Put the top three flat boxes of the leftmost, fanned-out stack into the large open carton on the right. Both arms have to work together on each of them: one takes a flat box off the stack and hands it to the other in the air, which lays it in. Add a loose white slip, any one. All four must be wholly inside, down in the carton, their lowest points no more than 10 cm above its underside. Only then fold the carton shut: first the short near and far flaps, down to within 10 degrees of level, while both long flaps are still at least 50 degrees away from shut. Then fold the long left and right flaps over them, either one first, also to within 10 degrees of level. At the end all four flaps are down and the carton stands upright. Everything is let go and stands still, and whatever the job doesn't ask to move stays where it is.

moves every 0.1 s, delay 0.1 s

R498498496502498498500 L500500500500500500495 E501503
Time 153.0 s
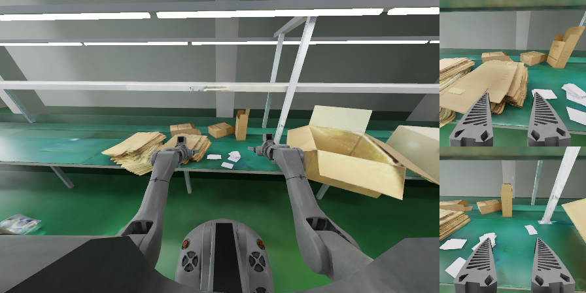C530 R568613440503546589600500497119e553592283 L447619439500548588600500500119e437592284 E500530

R495495492503497496500 L500500500500500500495
R491492484506494491494 L500500500500500500483
R488488477508491487494 L500500500500500500486
R488488473509491486492 L500500500500500500480
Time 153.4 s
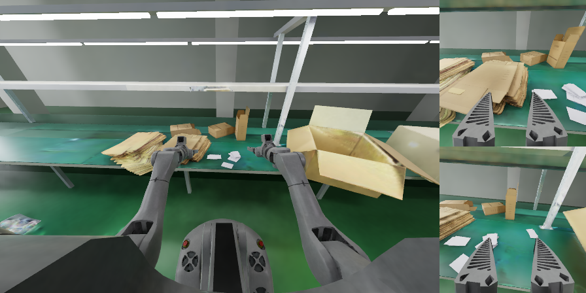C530 R563609435499538592599489506113e557595275 L447619439500548588600500500100e437592284 E500530

R488488473510491486495 L500500500500500500487
R486489472510490486493 L500501500500500500480
R486489472509490486495 L500501500500500500486
R486488472509490486492 L500500500500500500480
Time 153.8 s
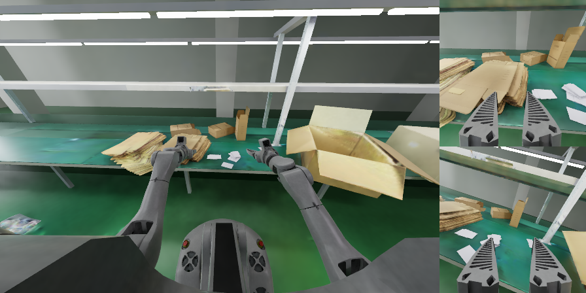C530 R557602424493525596594468515103e567599260 L447619439500548588600500500071e437592284 E500530

R485488472509489486495 L500500501500500500486
R484489472509489485493 L500500501500500500480
R483488472509490485495 L500500500500500500486
R482488472509490486493 L500500500500500500482
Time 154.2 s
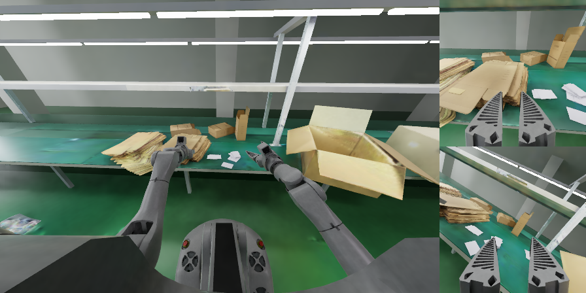C530 R551596414483515597582447522092e579599248 L447619439500548588600500500042e437592284 E500530

R483488472510489486495 L500500501500500500488
R483487472510489486493 L500500501500500500490
R485487472509490486495
R484486472509490486493
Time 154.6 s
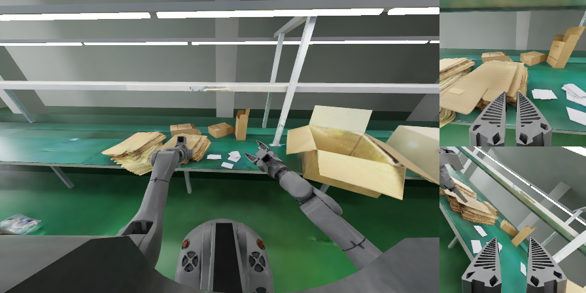C530 R544590403470506595566429525082e589595239 L447618439500548588600500500026e437592284 E500530

R484486472510490486495
R483486472510490486492
R483487472510489486494
R483487472510489486493
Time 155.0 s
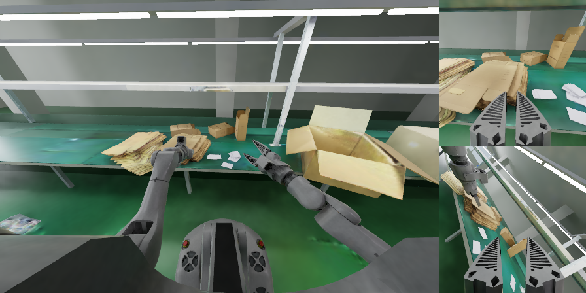C530 R537583392458500591547415522071e599589233 L447619439500548588600500500026e437592284 E500530

R482488472509490486496
R482487471509490486493
R482487471509489486495
R482489472509489487492
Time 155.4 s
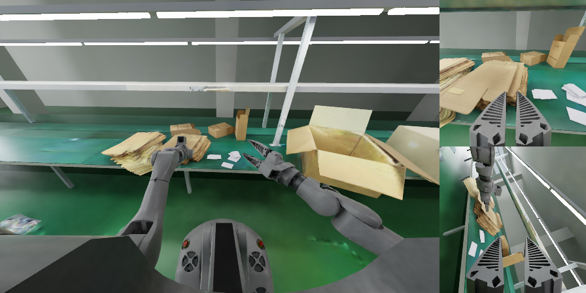C530 R531577382445498584526405514061e608582230 L447619439500548588600500500026e437592284 E500530

R483490475508491488495
R487494481505493491500
R489495484504494493496
R491496486504495494500
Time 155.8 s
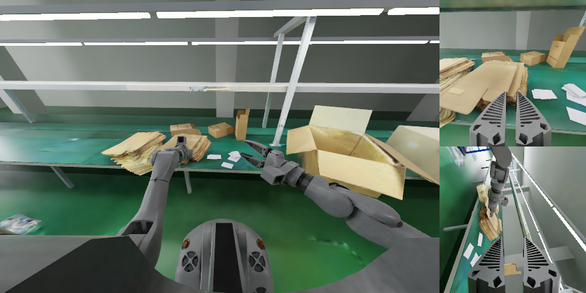C530 R526573374437498578512401508054e614576230 L447619439500548588600500500026e437592284 E500530

R492496488504495495500
R493496490503496495500
R495498492502497496500
R495499492502498497500
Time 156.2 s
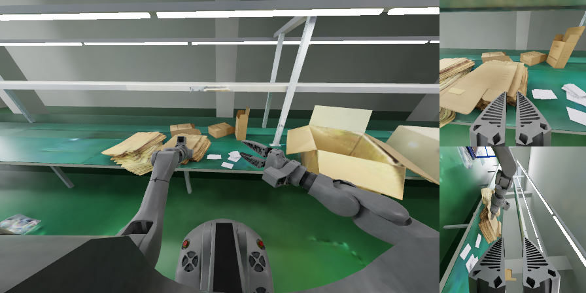C530 R524571371433499574505400504052e616574230 L447619439500548588600500500026e437592284 E500530

R495499493502498497500
R495498493502497497500
R495498493502497497500
R496499495501498498500
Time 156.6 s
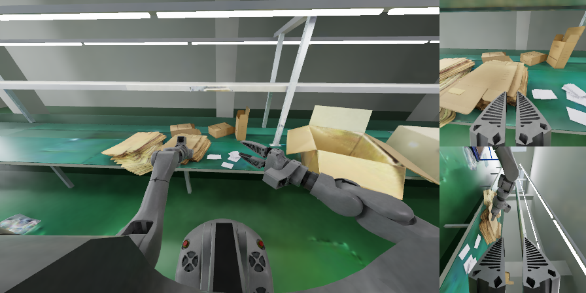C530 R523570369431500573501400501052e617573229 L447619439500548588600500500026e437592284 E500530

R497499497
R498500498
R499501498
R499501498
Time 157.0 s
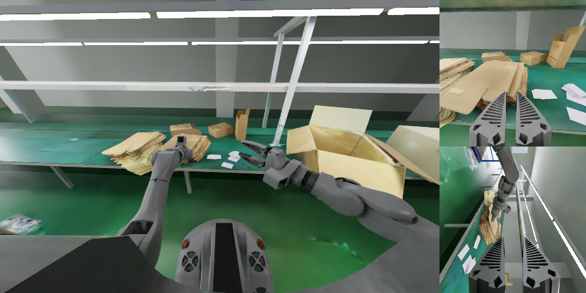C530 R522570368431500572501400501052e617572229 L447619439500548588600500500026e437592284 E500530

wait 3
L498501500e499500499
L494500500501499499500e497501497
L486499499503497497500e493502493
L478499498504495496500e490504489
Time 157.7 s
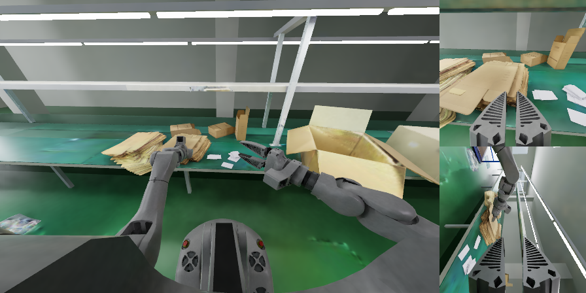C530 R522570368431500572501400501052e617572229 L445618439500546589600497502026e435592282 E500530

L469497496505494496500e487504486
L461494495506492495500e484504483
L452493492507490493500e482504480
L444491488508488492500e480503477
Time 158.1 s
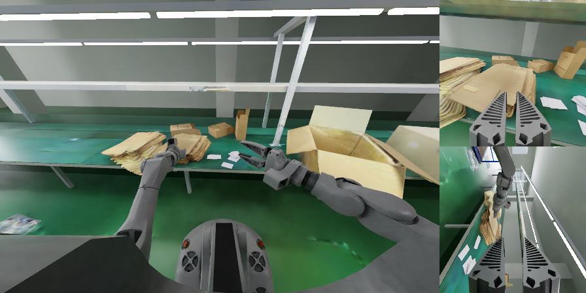C530 R522570368431500572501400501052e617572229 L430616438493538592598488512026e429593276 E500530

L437490484508487492500e478502474
L430489479508485491500e477500473
L423487473509483490500e476499471
L418487467509482489500e476497470
